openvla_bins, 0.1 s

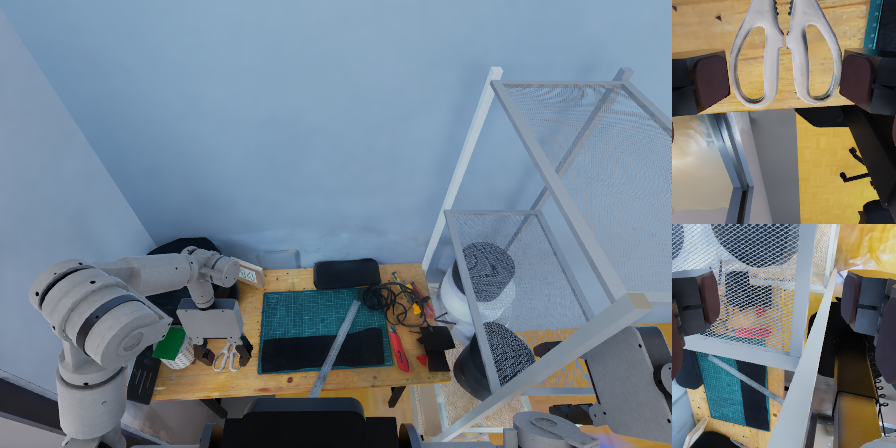R 459 334 741, -2 41 91, 2 91 -41, 101. L -345 433 1100, -1 78 62, 100 3 -2, 72. Camera 1195, 1 -64 -77

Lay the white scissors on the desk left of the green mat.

128 128 128 128 128 128 255 128 131 132 128 128 128 162
